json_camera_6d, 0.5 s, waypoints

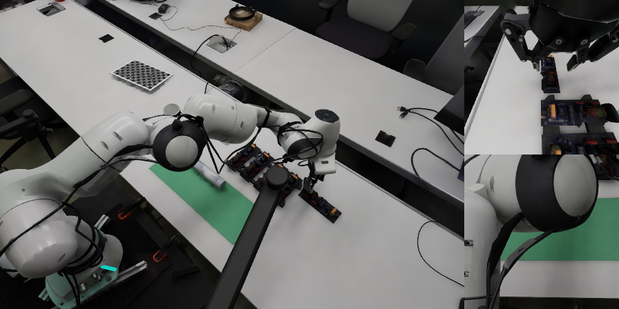R 321 119 994, 14 68 72, -72 56 -40, 70. Camera 977, 0 -57 -82
{"arm": {"position": [0.321, 0.119, 0.994], "rotation": [0.675, 0.466, -0.572, -0.725, 0.562, -0.398], "gripper": 0.070}}

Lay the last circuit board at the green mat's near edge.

{"arm": {"position": [0.328, 0.155, 1.032], "rotation": [0.678, 0.465, -0.570, -0.722, 0.567, -0.396], "gripper": 0.070}}
